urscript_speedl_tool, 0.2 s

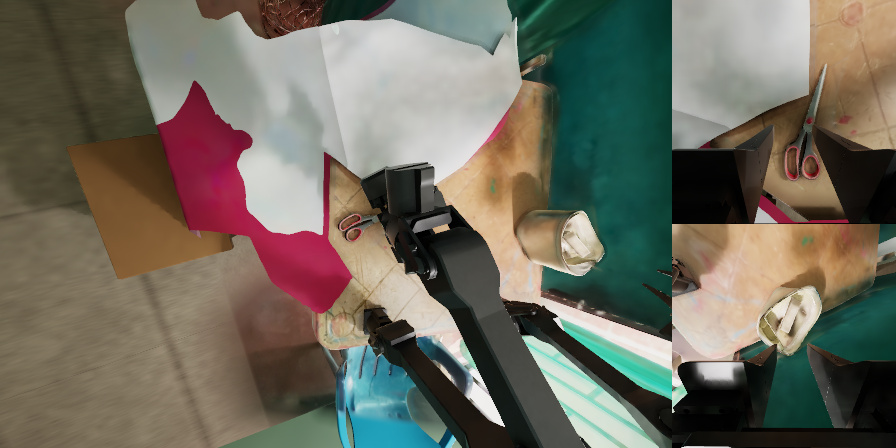R 803 261 -159, 10 94 32, 31 -34 89, 35. L 228 429 -1, 27 93 24, 50 8 -87, 44. Camera 515, 25 97 -7, 97 -25 0

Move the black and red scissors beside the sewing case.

speedl(in_tool([0.000, 0.000, 0.000, 0.00, 0.00, 0.00]), a=5) # right
rq_move(147) # right
speedl(in_tool([-0.048, 0.064, 0.063, -0.35, 0.10, 0.41]), a=5) # left
rq_move(122) # left
